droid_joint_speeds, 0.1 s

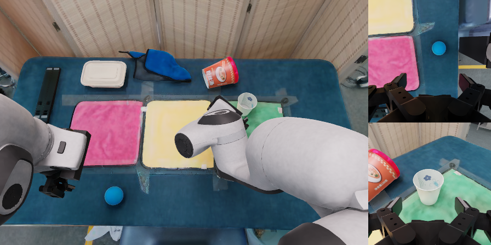R joints -4 22 21 -128 -100 130 95, 604 -188 111, 62 -53 -58, -66 -76 -1, 85. L joints -1 -42 0 -153 1 112 45, 330 246 307, 1 1 -100, -100 4 -1, 85. Camera 215 -35 869, 41 4 -91, 5 -100 -2

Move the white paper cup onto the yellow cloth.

[0.02, 0.00, -0.02, 0.00, 0.00, 0.01, 0.01, 0.00, 0.00, 0.00, 0.00, 0.00, 0.00, 0.00, 0.00, 0.00]
